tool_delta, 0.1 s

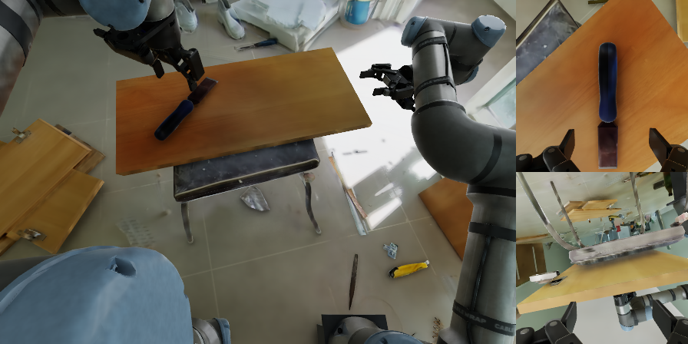R 321 558 571, -98 0 -17, 17 -22 -96, 87. L -181 449 457, 0 100 0, -89 0 45, 87. Camera 1027, 1 89 45, 100 -1 0

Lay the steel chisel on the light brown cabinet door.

done
